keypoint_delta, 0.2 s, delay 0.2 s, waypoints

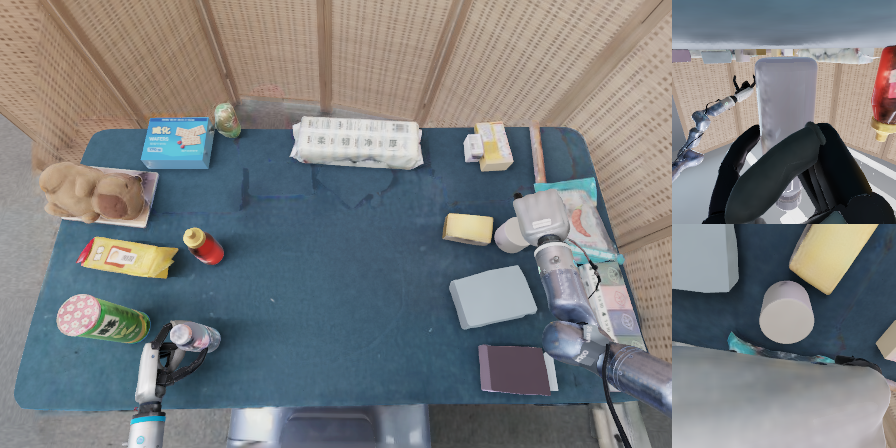R 423 719 283, 24 97 8, -33 0 95, 89, tips -33 81 128, -50 157 131, -43 84 83, -61 79 76, -73 80 61. L -279 776 47, 81 0 59, -59 -1 81, 50, tips 17 92 122, 34 137 142, 29 76 82, 46 81 73, 59 83 56. Camera 858, 0 93 36, 100 0 0

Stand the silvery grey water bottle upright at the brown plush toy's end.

R500500500502499494498500505t501501499i500498500 L502511498481500525516499478t502493507i499510500
